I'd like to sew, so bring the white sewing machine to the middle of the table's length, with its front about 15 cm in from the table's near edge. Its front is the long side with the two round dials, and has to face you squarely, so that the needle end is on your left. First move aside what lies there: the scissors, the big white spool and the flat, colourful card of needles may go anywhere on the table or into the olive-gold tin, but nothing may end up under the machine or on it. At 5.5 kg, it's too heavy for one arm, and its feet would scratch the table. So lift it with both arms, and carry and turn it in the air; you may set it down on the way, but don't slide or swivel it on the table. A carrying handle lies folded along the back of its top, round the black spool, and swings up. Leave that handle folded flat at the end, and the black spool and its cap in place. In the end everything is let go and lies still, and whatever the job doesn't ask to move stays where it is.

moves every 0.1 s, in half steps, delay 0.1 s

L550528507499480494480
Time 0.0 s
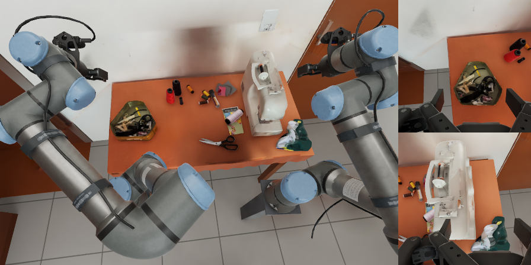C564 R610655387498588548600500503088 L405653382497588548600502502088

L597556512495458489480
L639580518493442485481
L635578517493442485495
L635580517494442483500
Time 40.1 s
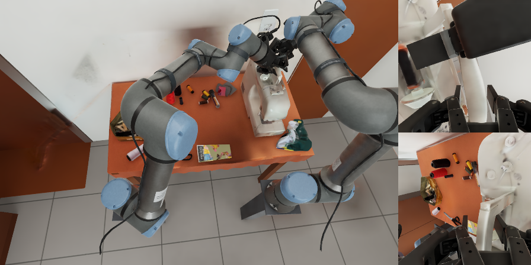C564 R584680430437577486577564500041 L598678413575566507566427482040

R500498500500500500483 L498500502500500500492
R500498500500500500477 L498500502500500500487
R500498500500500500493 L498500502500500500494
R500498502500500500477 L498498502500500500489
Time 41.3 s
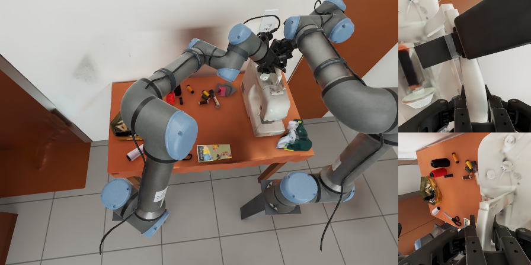C564 R584680430437577486577563500021 L598678413574567506567428482024

R498488500 L500482504
R498482502 L500476504
R498480502 L500472502
R498470500 L502464502
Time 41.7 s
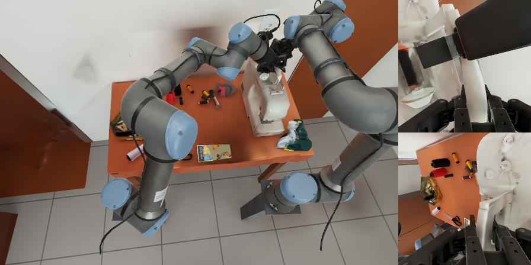C564 R584680430438577486578563500021 L598677414574567506567428483024

R496472502 L500466502
R496476502 L500470502
R496472502 L502466500504500496490
R500500500 L500500500500500500490
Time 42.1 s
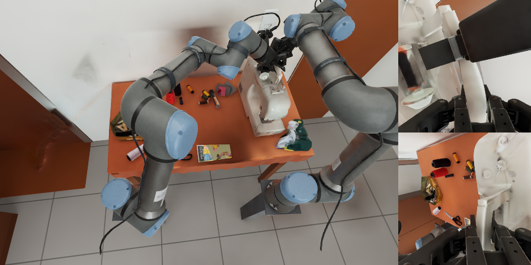C564 R584679430438577485578563500020 L597677414573568506568428484024

R500500500500500500490 L500500500
R502510500 L498508498
R504500498 L500498496
R500500502
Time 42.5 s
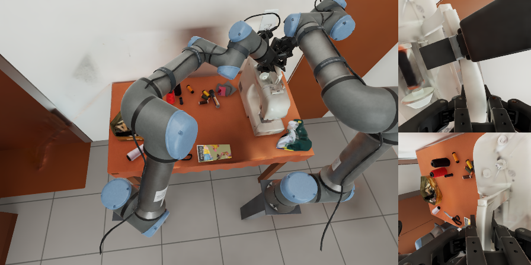C564 R584679430438577485578563500020 L598677414573568506568428484024

L500498500
L500496502
L500496502
L502496502
hold
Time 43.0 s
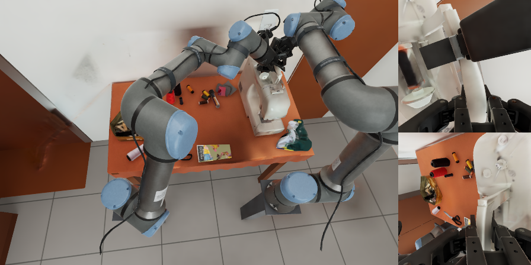C564 R583679430438577485578563500020 L597677415573568506568428484024

R500500500500500500521 L502496502500500500516
R500500500500500500520 L500496500500500500516
R500500500500500500520 L500496500500500500516
R500500500500500500512 L500498498500500498511
